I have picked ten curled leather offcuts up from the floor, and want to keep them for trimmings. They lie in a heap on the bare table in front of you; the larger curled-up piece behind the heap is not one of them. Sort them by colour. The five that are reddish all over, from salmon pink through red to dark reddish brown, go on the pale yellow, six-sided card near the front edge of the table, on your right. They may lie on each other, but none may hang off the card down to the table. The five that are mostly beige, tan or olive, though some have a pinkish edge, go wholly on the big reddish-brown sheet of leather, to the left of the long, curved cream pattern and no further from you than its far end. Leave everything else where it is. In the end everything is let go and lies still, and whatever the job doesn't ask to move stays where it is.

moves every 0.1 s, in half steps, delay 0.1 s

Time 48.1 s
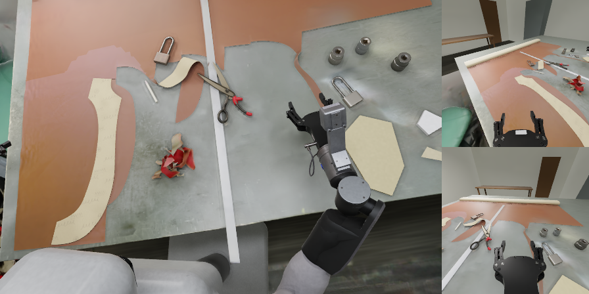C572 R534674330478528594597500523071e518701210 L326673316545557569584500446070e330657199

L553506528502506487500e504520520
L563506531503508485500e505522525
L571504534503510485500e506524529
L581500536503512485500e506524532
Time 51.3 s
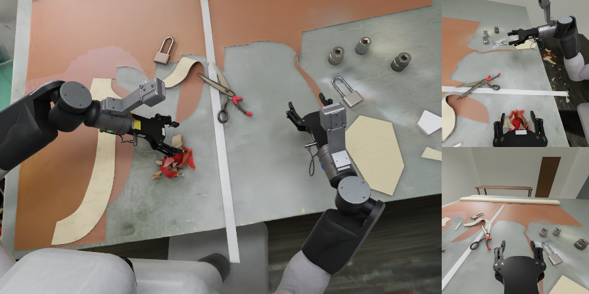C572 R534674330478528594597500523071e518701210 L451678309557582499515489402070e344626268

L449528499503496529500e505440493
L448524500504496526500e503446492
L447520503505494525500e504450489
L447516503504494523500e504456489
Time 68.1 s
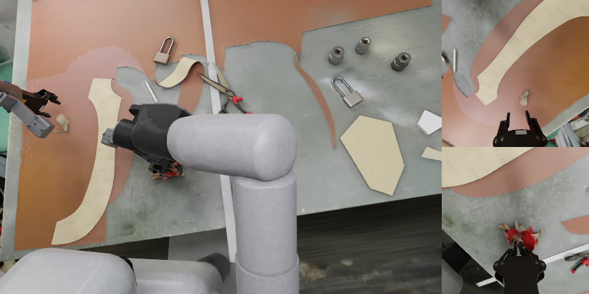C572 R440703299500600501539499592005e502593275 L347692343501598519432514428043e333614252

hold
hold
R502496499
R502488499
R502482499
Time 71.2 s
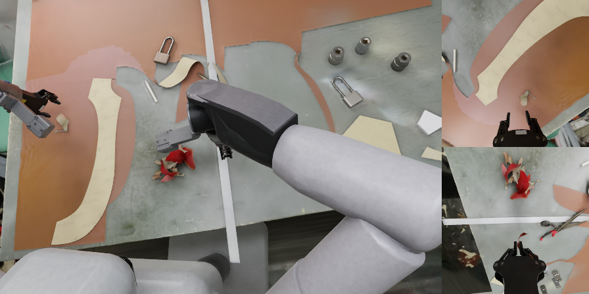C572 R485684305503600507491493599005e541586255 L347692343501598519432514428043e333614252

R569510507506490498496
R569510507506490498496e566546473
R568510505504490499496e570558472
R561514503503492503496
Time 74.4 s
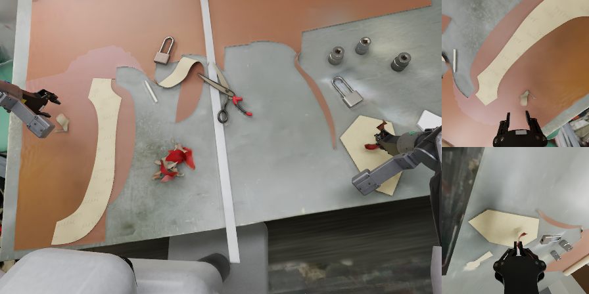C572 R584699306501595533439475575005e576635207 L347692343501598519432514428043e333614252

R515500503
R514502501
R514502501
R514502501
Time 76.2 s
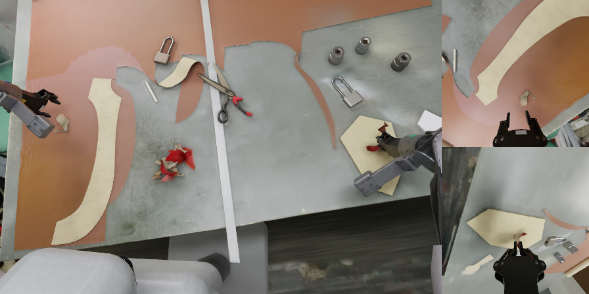C572 R586704306501594533439475575005e576634207 L347692343501598519432514428043e333614252

hold
hold
hold
R500486497502500499532
R500470497500500500532
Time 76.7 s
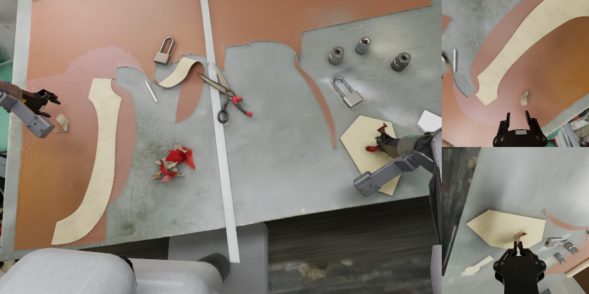C572 R586704306501595533439475575008e576634207 L347692343501598519432514428043e333614252

R489448499501502502525
R480438501501504502507
R457450502501510502500
R442466502498514501500
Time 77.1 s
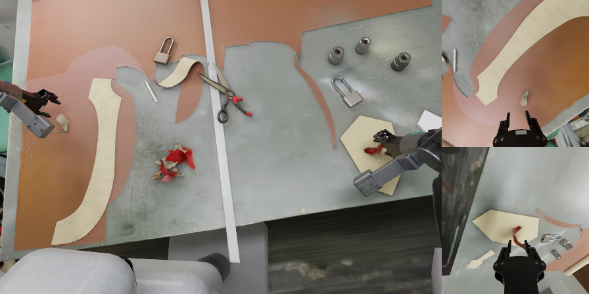C572 R583696305502595532442475577036e576635206 L347692343501598519432514428043e333614252

R428488501497514503500
R426498503497516503500
R425504501494516502500
R425508498494514502500
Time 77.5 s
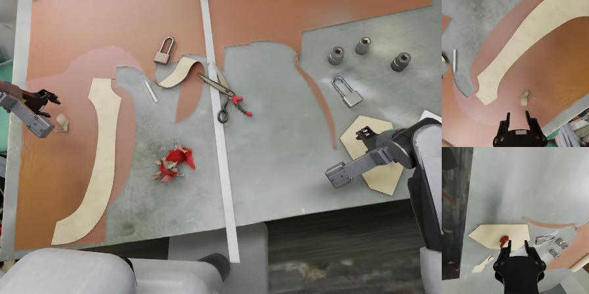C572 R570693305503595530453475585036e576634207 L347692343501598519432514428043e333614252

R425508498494514502500
R425510498494514502500
R426510500493514501500
R425510498494514502500
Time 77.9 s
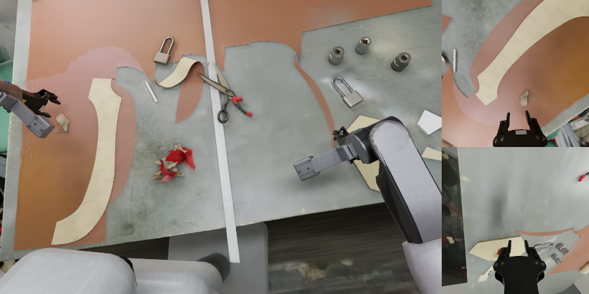C572 R555695305505597526464478591036e576631213 L347692343501598519432514428043e333614252

R423508500494514502500
R423508500494514502500
R425508501494514502500e493490553
R426508500494514502500e491494555
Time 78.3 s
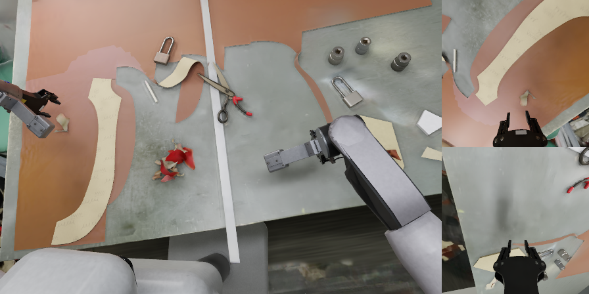C572 R541696305506597522477480595036e575626222 L347692343501598519432514428043e333614252

R422510495493514504500
R422506495493514504500
R423500500495514504500
R425500501496514501500
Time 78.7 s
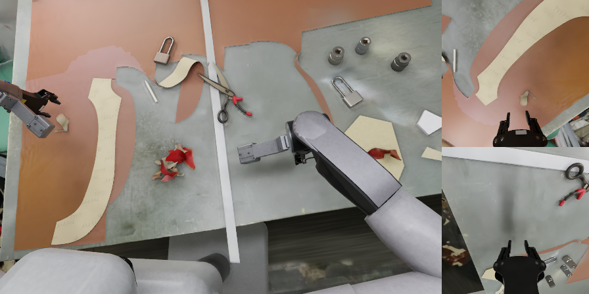C572 R526698305505599516490484598036e573624233 L347692343501598519432514428043e333614252

R425500501496514501500
R422498501495514504500
R423498500495514504500e464470562
R425498501495514504500e459468563
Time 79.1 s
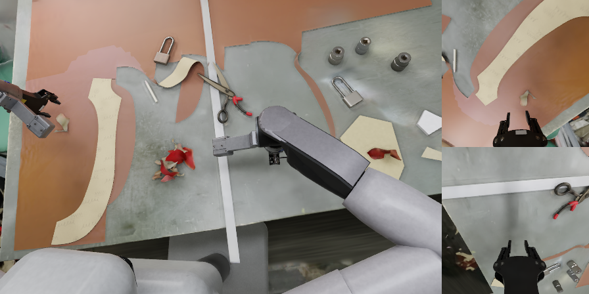C572 R511698304504599512502488599036e567621245 L347692343501598519432514428043e333614252

R430496504497516500500
R427496504496516501500
R422500501494514502500
R423500500495514504500
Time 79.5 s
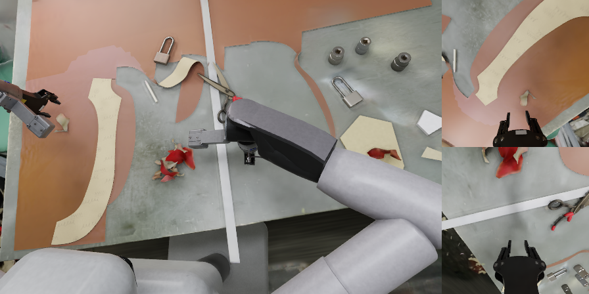C572 R497698304504600508515492599036e559617256 L347692343501598519432514428043e333614252

R425498501497516503500
R433494507499518498500e420414542
R430494510499518498500e416430540
R427494510497516500500e419450537
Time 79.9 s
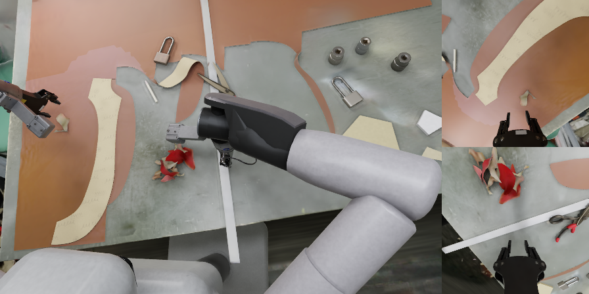C572 R482698303501600503527497596036e547607265 L347692343501598519432514428043e333614252

R427496507497516500500
R429498506498516501500
R430498501498508501500
R440498501e436470515
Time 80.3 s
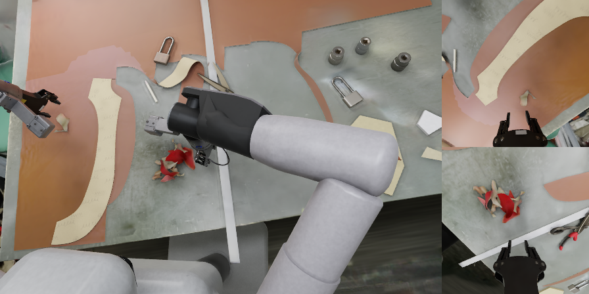C572 R468698304501600500539499592036e534602271 L347692343501598519432514428043e333614252

R450498500e439462505
R477498504
R481498503
R479498503e462470496
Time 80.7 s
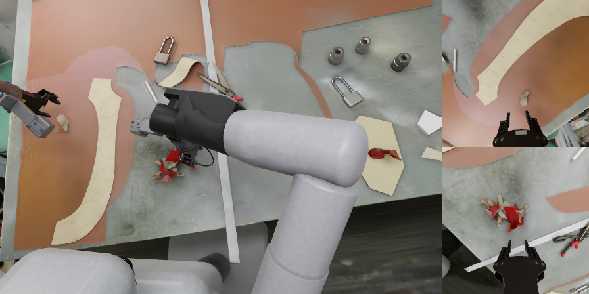C572 R460698304501600500539500592036e524597273 L347692343501598519432514428043e333614252

R474498501e454462492
R483496504
R486498502
R484498500e469478492
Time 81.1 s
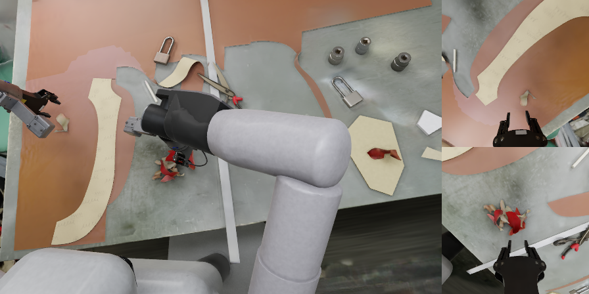C572 R456698304501600500539500592036e518593273 L347692343501598519432514428043e333614252

R483498501e465474490
R487496503
R491498502
R494498500
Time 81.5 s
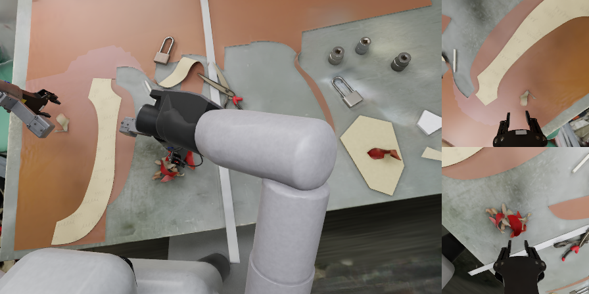C572 R453698304501600500538499592036e513590272 L347692343501598519432514428043e333614252

R496498501
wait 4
R488510505500486500508
R482520507500474500508
R480522501498478501505
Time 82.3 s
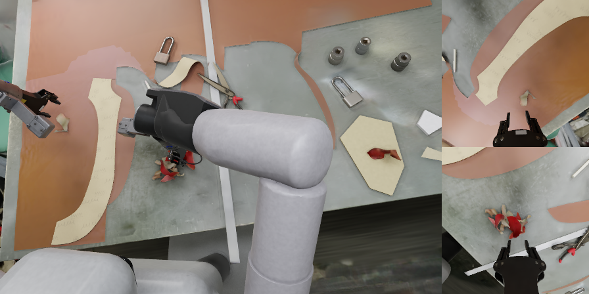C572 R452699305501600501532498595041e512591273 L347692343501598519432514428043e333614252

R487520498498488501500
R492518499498492501500
R494518500
R497518500500496500500
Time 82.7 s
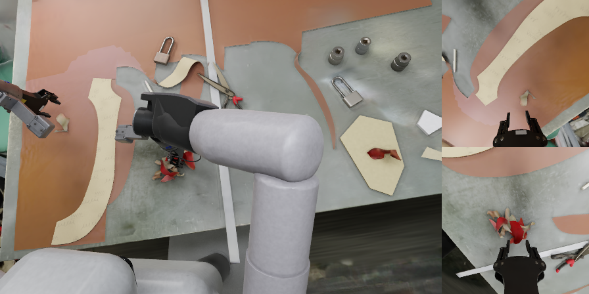C572 R450702306500600501523499597043e510594275 L347692343501598519432514428043e333614252

R499514498
R502512499
R502514499
R502516499
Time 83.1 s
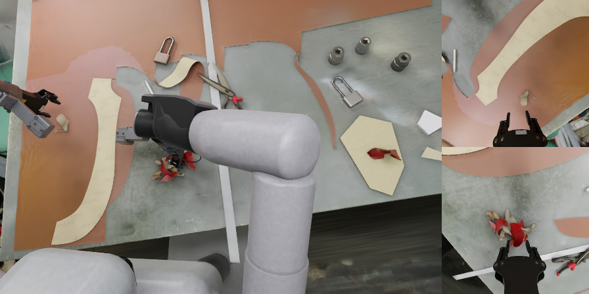C572 R449705306500600501522499598043e510595275 L347692343501598519432514428043e333614252

R502510499
R502504499
hold
hold
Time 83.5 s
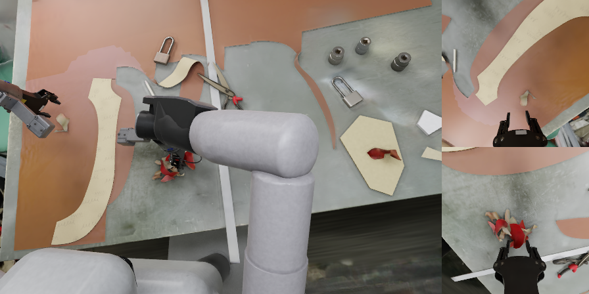C572 R449706305500600501522499598043e509596276 L347692343501598519432514428043e333614252

R500504500499500498460
R500506500499500498460
R502504499498500501469
R502502499498500501489
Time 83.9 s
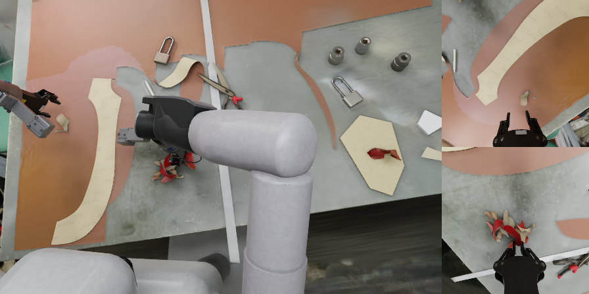C572 R449706306500600501522499598009e509596276 L347692343501598519432514428043e333614252

hold
hold
R502492499
R502482499
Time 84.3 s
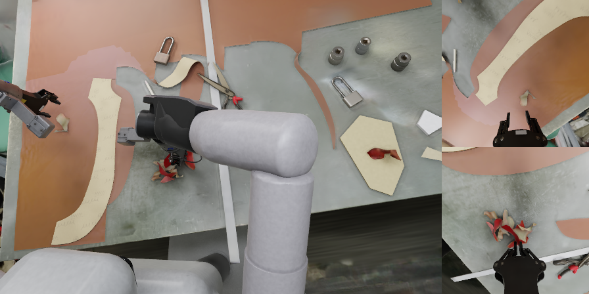C572 R449706306500600500522500598005e509596276 L347692343501598519432514428043e333614252

R500474500
R500472503
R504466499502496499500
R512462498502494499500
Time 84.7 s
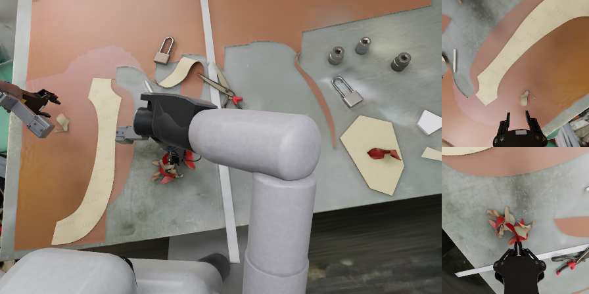C572 R450702305500600500521500598003e510594274 L347692343501598519432514428043e333614252

R530456493501488502498
R549452487501484502498
R564448480501482502498
R571448479501480502498
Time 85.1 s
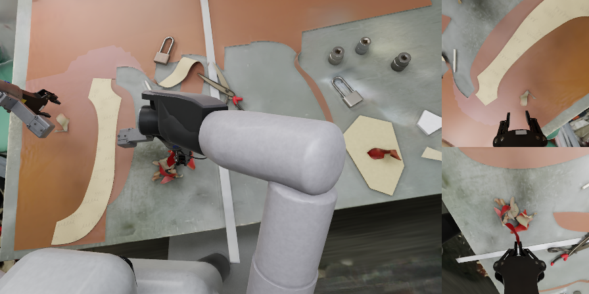C572 R457694302500600500511500599003e516588270 L347692343501598519432514428043e333614252

R545466488500490500498
R516484500
R500496500
hold
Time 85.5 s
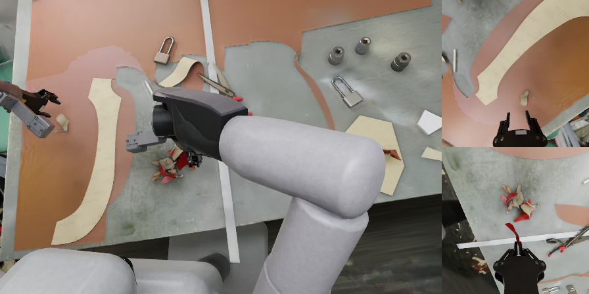C572 R464689300500600500505500600003e523583264 L347692343501598519432514428043e333614252

hold
R528498511504494499498 L522502495500500500482
R557500520506488498498 L542504491497500500482
R571500521504488499498 L554504486496500498487
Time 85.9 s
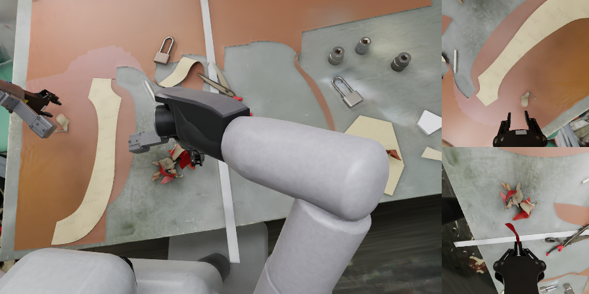C572 R467689302501600502501498600003e525583263 L350692342500598519432514428033e333614252

R569498523504490499498e568526487 L553502489
R569498523504490499498e575536489 L553502489497502500500
R562502518501490502498 L553502489496502501500
R564502516503488500498 L553504489
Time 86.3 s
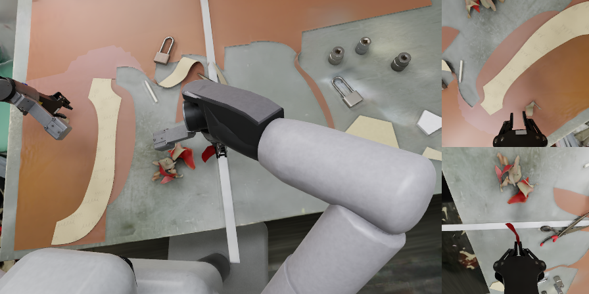C572 R482689307503600506492495600003e536586260 L360693339501599516432513428025e334613254

R569500520504488499498e561530479 L555504487497500500500
R569500520504488499498e568542479 L554504486494500500500e516482515
R562502518503490503498 L554504486e518480519
R564502519503488500498 L551504488497502503500
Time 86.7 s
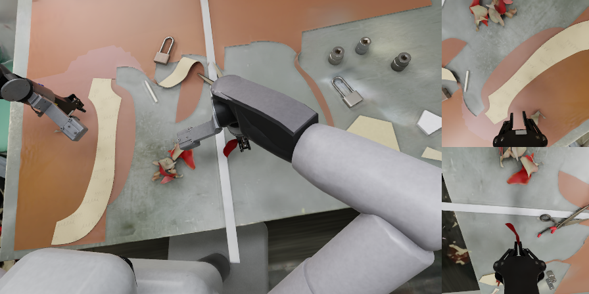C572 R495689311503600509482492598003e547591255 L371693337501599514433511427025e337610257

R571500521504488499498e553538473 L552504487
R571498518504490499498e559548471 L552504487497502500500
R567502514503490503498 L554506486496502498500
R567502514504488502498 L552506487494500500500
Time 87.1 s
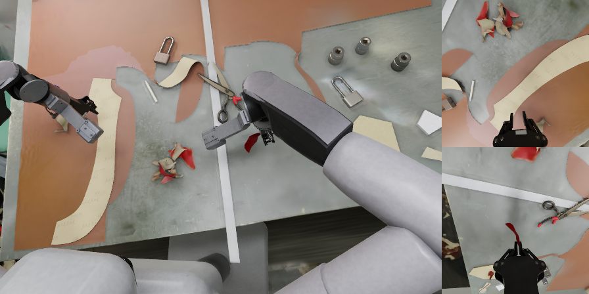C572 R509689315504599512472489595003e556597250 L381694335500599512432509427025e340608260

R571500513504490499498 L552508484
R573498512504490499498e544548462 L554506486496502501500
R574498510504490499498e546556461 L554508486e529482522
R569504507504490502498 L552506487496500501500e532480522
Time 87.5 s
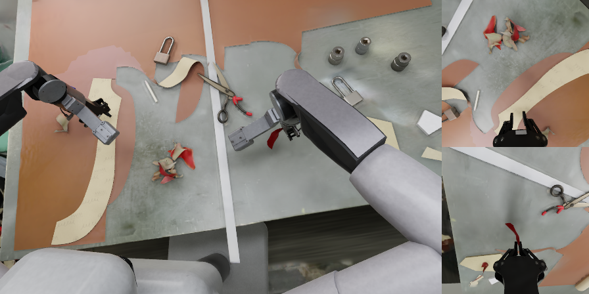C572 R524689318504599516463487592003e563603243 L391695332501600509432507427025e344606264

R570502506506488500499 L549504487
R572500504506488500499 L551504488497502500500
R574498503504490499499e527544461 L554506486496502498500
R574498500504490499499e526548462 L554508486494500500500
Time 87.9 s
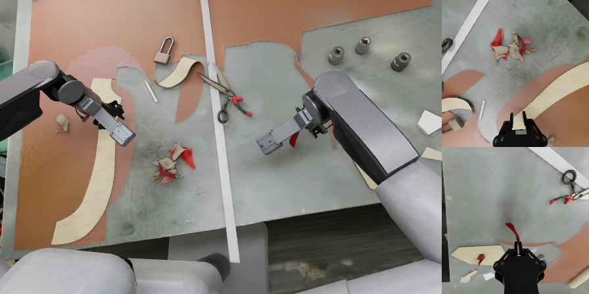C572 R538689319503598520454484587003e569610235 L401695330500600507432505427025e350604268

R572502499504490502499 L554508486e538486523
R574502497504490502499 L552508487496502501500e539484522
R574500497504490499499 L548506488
R574500497506490498499 L549508490496500501500
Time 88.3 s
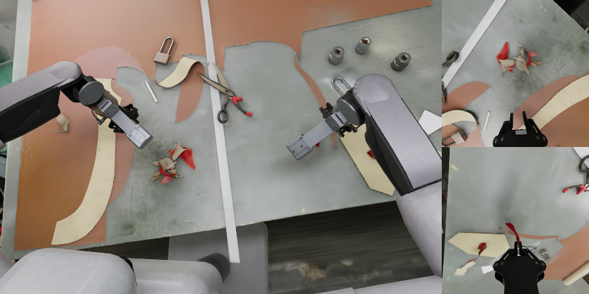C572 R552689319502597523446482582003e573617229 L412697327500600504432503427025e357602272

R574500497507488499499 L552510487
R574500497504492502499 L552512487
R576500496503496500499 L552512487497500500500
R546500498e502518490 L532510491e532490512
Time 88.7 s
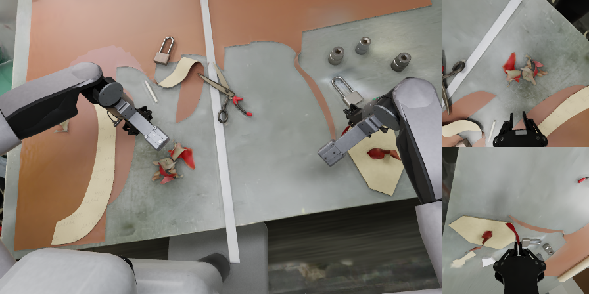C572 R567689319501597526439480577003e575621224 L422698325500600502432501427025e363602276

R536512499 L529508494e531488508
R537522497 L526506496
R542524493 L530506495
R523514496 L519506497
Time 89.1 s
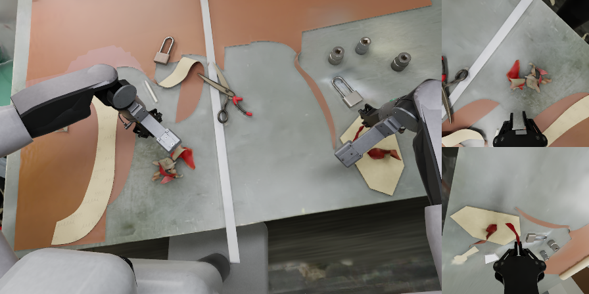C572 R575691319501596527439479576003e575623222 L428700323500600501432501427025e368600278

R512518498 L515506495
R509522498 L516506497
R507524496 L517504496
R506520498 L515504495
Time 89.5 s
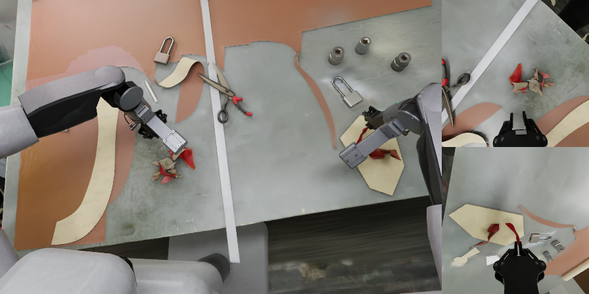C572 R577695318501596527439479577003e575624222 L431700323500600501432501427025e371601279

R506518498 L513504497e515494503
R506516498 L513506497e517494504
R506516498 L508504501
R506516498 L508502501
